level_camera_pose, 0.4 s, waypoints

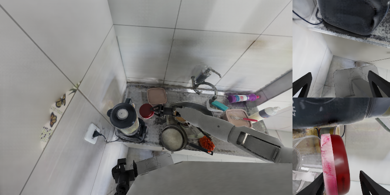R 41 781 329, -99 12 10, -12 -99 2, 56. L -125 778 -19, -8 76 64, 99 -1 13, 89. Base. Head -15 60. Camera 1035, 0 87 49, 100 0 0
R510695332401512510488401502056 L469695245492576564599499513089 B500500500 E500500

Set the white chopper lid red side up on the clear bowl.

R511695333401513510487401501058
